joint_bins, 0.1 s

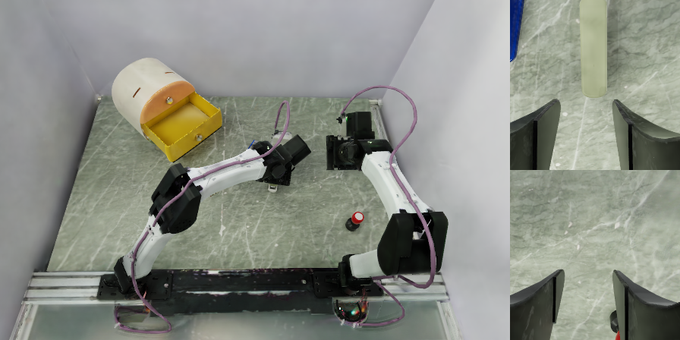R joints 3 80 63 -39 1 0, 332 -294 138, 56 1 -83, 2 -100 0, 48. L joints -58 129 113 -51 -26 -43, 315 -95 87, 55 -8 -83, -17 -99 -1, 50. Camera -186 4 948, 52 -4 -85, -2 -100 4

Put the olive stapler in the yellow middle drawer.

128 128 128 128 128 128 143 130 133 129 133 128 129 147
